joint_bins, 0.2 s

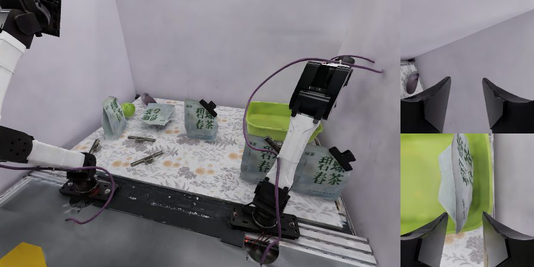R joints -29 116 105 -34 -17 -16, 484 -526 180, 73 -7 -68, -9 -100 0, 48. L joints 6 52 91 -35 -34 -65, 229 398 537, 76 65 7, 20 -33 92, 48. Camera -365 -186 576, 80 17 -57, 20 -98 -1

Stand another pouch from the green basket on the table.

128 127 126 130 128 129 131 128 128 128 128 128 128 131
